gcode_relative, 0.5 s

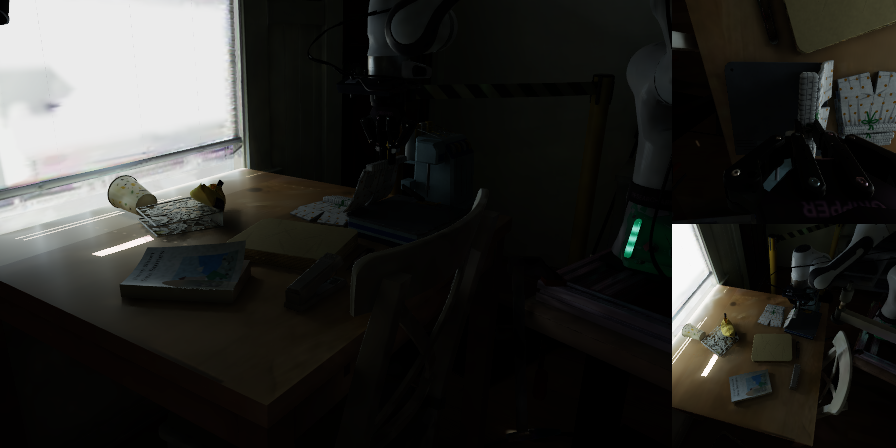R 476 247 172, -2 -1 -100, 98 19 -2, 19. Camera -438 1104 449, 75 -58 -33, -62 -79 0

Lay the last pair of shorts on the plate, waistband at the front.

G91 G1 X-45.3 Y-14.2 Z-47.3 A0.0 B0.0 C0.0 S0.0
